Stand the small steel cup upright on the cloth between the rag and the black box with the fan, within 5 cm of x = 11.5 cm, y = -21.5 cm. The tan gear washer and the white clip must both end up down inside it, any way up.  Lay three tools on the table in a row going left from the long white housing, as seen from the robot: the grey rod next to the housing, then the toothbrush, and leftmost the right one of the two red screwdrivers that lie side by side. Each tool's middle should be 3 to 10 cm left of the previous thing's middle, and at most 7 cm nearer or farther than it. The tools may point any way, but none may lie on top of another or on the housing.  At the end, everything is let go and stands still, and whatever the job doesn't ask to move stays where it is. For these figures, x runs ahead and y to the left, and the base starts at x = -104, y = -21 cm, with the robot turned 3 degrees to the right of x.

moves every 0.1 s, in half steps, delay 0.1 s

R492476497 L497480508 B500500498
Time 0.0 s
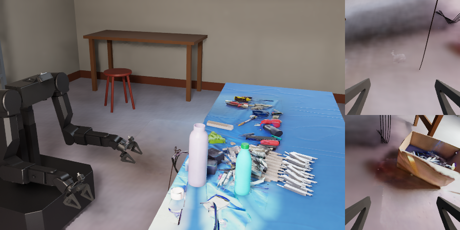C521 R401763646575552459461485409099e290741686 L452765773582554478466514407099e345741821

R486452493502502499500 L493464514500500504500
R478406483501504493500 L494422528500498504500
R466384475501504493500 L493398546502496504500
R461370473500504494500 L494380548500496500500
R462368475500504494500 L492378544501496502500
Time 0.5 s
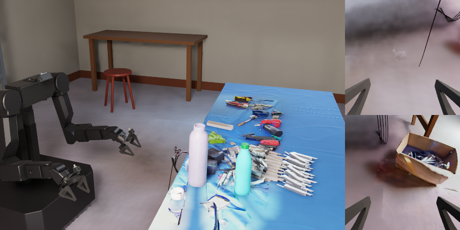C521 R396748644573555459458488410099e289741684 L450752778577560480466511406099e346740824

R465366478501504491500 L493378542501496502500
R468360474500504489500 L500370541497496499500
R473350472497506488500 L498370544497496499500
R473346472495506487500 L497374545500496500500
R473352476497504486500 L496374543500496500500
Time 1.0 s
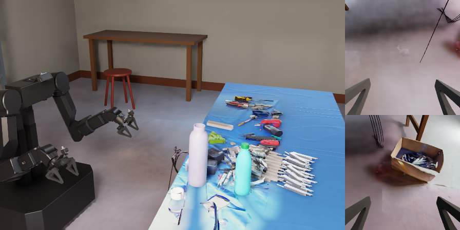C521 R386721639570557458454492412099e289738676 L446727787572567481468508406099e354735831

R470356473497504488500 L498374542499496498500
R470356473498504490500 L496376543497494499500e599370658
R470354473497506488500e514428382 L494380543498494501500e613286728
R468356474497506488500e442338295 L487386559520500502500e602240724
R466366480490500497500 L486380549515500505500
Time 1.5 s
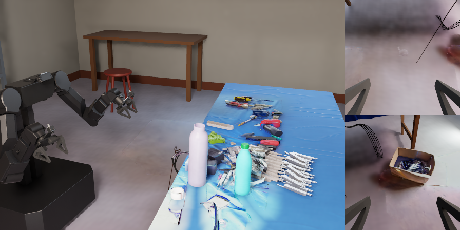C521 R378691633572555457448502415099e294725658 L444700797568571480472500404099e372713854

R462370481486500502500 L486382540510500503500
R466370486490500497500e448290389 L485396526500500506500
R476400495495500498500e465344436 L487398538504498505500
R476418488491504499500 L493390546503494501500
R492460501 L496428532
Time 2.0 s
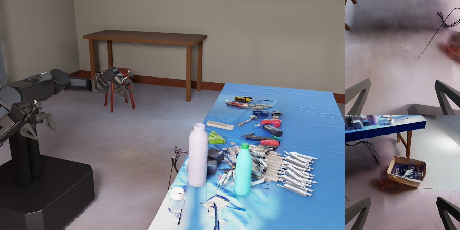C521 R369663628571553454445500416099e279680624 L441672806563575482473500404099e380668876

R500488504 L501466519e487450512
Re482460492 L501498508502498506500e494470507
Re477450492 L503490512
R494492500 L503484514
R499492503 L503490512
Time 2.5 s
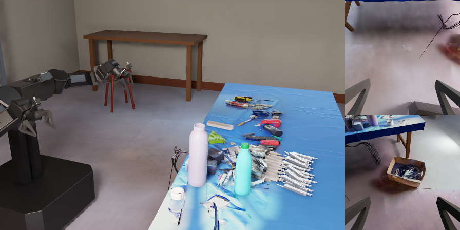C521 R369661628571554454445500416099e276671622 L440663809564575483474500404099e378655879

R503498503 L503490512500498504500e490474506
Re488468496 L503494512e490476506
Re488468496 L506496515502494499500
R493502499 L505504507
R497502497 L504508505
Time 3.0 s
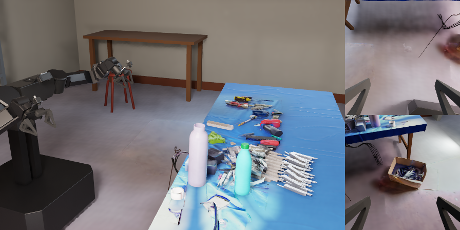C521 R369660629572553455447500415099e276667621 L439660810562576483474500403099e377652880

L503508503
L503508503
L503506503
L503504503
hold
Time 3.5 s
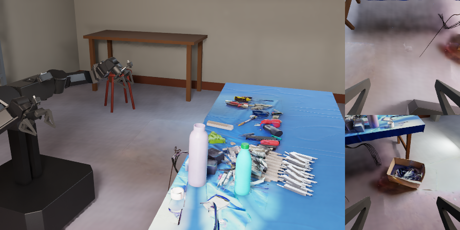C521 R369660629571553454446499416099e275667621 L439661810562577484475500403099e377652880

hold
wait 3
B505501499
B510502497
B515503497
B519505496
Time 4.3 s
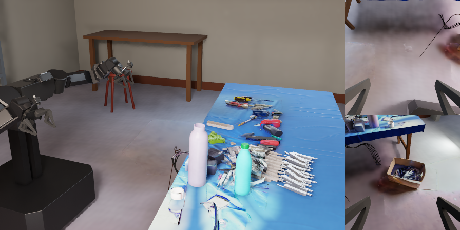C521 R369660628571553454446500416099e276666621 L440661810562577484475500403099e378652880

B520505496
B521506496
B520506496
B520506496
B520506496
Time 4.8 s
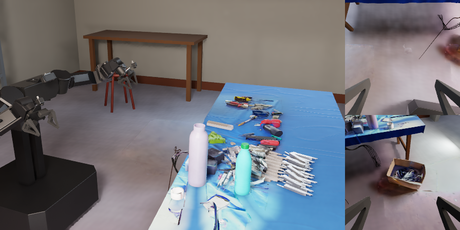C521 R374660627571553453445500416099e280666620 L446661807562577483474500403099e384652878

B520506495
B521505495
B521505496
B521505496
B520506496
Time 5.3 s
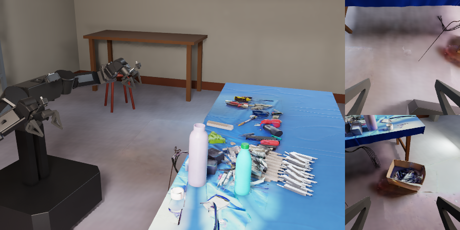C521 R378660625570553452444500417099e284666619 L453661805562577482473500404099e392652876

B520506496
B520506496
B520506496
B520506495
B520506495
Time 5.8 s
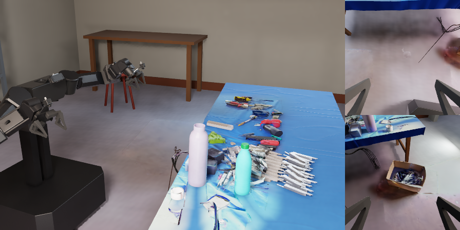C521 R383660623570553452443500418099e289666619 L459661802562577482472500404099e399652874

B520506496
B520505496
B521505496
B521505496
B521506495
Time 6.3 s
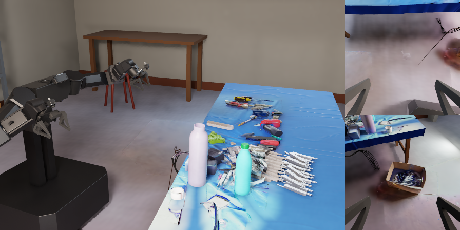C521 R387660621569553451442500418099e293666618 L466661799561577481471500404099e406652872

B520506495
B520506496
B520506496
B520506496
B520506496
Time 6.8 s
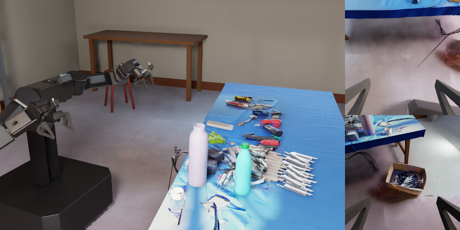C521 R392660619569553450442500419099e298666617 L472661796561577481470500405099e413652869

B520506496
B520505496
B520505496
B521505495
B521506495
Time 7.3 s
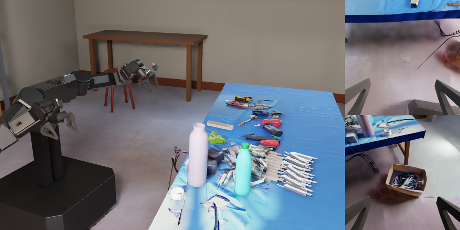C521 R396660617568553449441500419099e302666615 L478661794561577480469500405099e420652867

B521506496
B520506496
B520506496
B520506496
B520506496
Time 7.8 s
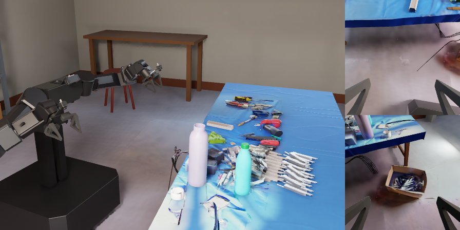C521 R401660615568553449440500420099e307666614 L485661791561577479468500405099e427652865

B520506495
B520505495
B520505496
B520505496
B520506496
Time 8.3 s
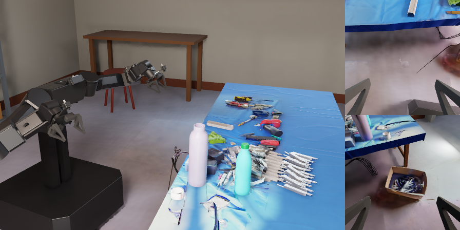C521 R405660612567553448439500421099e311666613 L491661787561577479467500406099e434652862

B520506496
B520506496
B521506495
B521506495
B521506496
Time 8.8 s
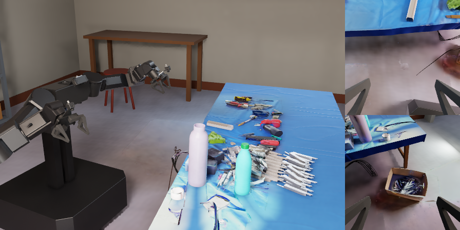C521 R409660610567553447438500421099e315666612 L497661784560577478466500406099e441652860

B520506496
B520506496
B520505496
B520505496
B520505496
